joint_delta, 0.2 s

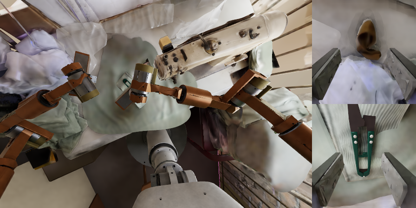R joints 154 -113 -137 -63 33 95 -145, 333 137 61, 18 15 -97, -64 77 0, 35. L joints 57 82 -45 -103 -24 124 40, 393 355 70, 9 34 -94, -97 24 -1, 44. Camera 276 73 680, -4 -7 -100, -6 -100 8

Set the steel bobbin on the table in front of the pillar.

R502506518477502515530499 L500500500500500500500501
